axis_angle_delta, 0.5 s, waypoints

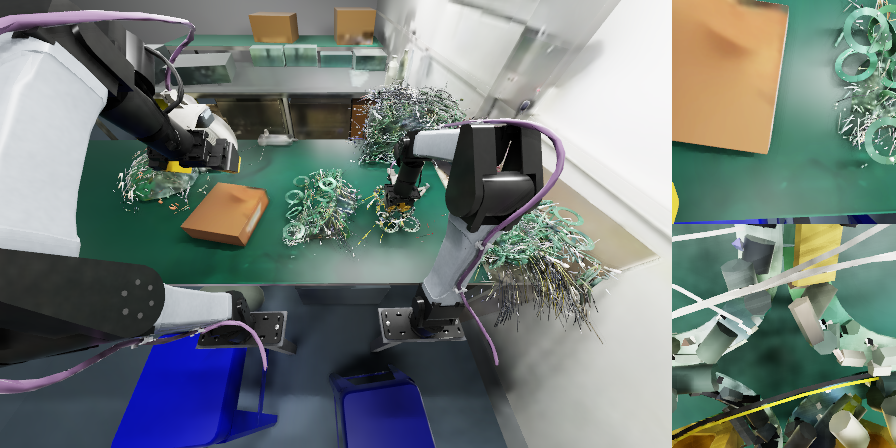R 350 -224 63, 0 0 -100, 0 -100 0, 29. L 270 264 297, 44 -3 -90, -4 -100 1, 93. Camera -85 -1 552, 61 -2 -80, -3 -100 1

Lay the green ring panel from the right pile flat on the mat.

right position: 0.3 0.3 -4.7; rotation: -0.05 0.88 -0.47 0.9; gripper: 2.4
left position: 0.0 0.0 0.0
